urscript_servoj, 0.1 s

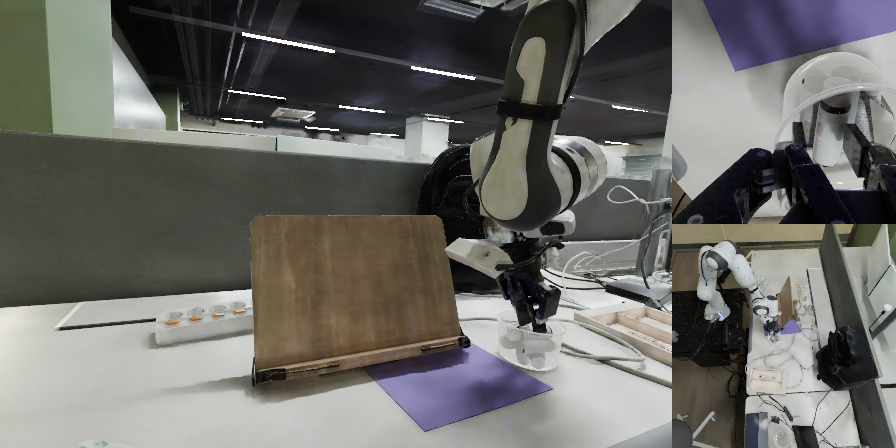R joints -1 24 -25 -138 -30 162 108, 433 -261 80, -6 -33 -94, 97 -23 2, 35. Camera 40 293 311, 92 -38 -11, -38 -92 4
servoj([-0.0237, 0.4126, -0.4358, -2.4155, -0.5272, 2.8337, 1.8797])
rq_move(154)

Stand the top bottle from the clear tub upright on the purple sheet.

servoj([-0.0427, 0.4747, -0.4091, -2.3751, -0.5013, 2.8495, 1.8726])
